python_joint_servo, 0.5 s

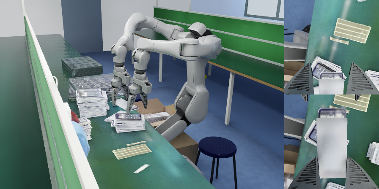R joints 32 -20 -125 -96 48 -41 56, 495 -51 181, 0 -1 -100, 96 29 0, 88. L joints -17 48 98 -117 104 -78 21, 441 118 189, 4 -14 -99, 95 31 -1, 119. Camera 945 1632 867, -31 -89 -34, -94 33 0
right.servo_j([0.553, -0.346, -2.176, -1.675, 0.846, -0.716, 0.969])
right.gripper.move(0.088)
left.servo_j([-0.295, 0.834, 1.706, -2.036, 1.811, -1.368, 0.366])
left.gripper.move(0.119)

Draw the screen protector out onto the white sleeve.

right.servo_j([0.535, -0.348, -2.162, -1.668, 0.814, -0.708, 0.985])
right.gripper.move(0.047)
